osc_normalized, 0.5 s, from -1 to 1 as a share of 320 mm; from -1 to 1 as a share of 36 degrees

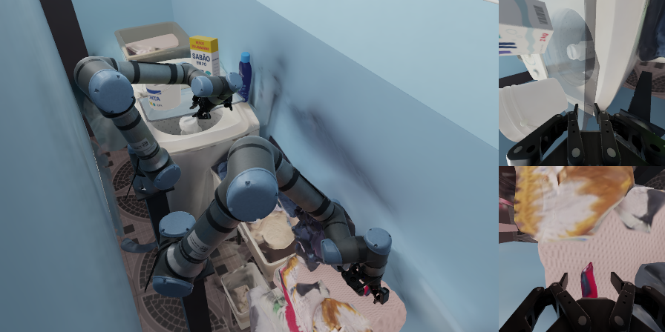R 515 -599 172, 12 -1 -99, -10 99 -2, 87. L 267 352 417, -39 61 -69, -3 -76 -65, 36. Camera -124 -990 1306, 33 67 -66, 89 -45 0

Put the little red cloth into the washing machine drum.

[0.000, 0.002, -0.011, 0.000, 0.000, 0.000, -1.00, 0.000, 0.000, 0.000, 0.000, 0.000, 0.000, 0.21]
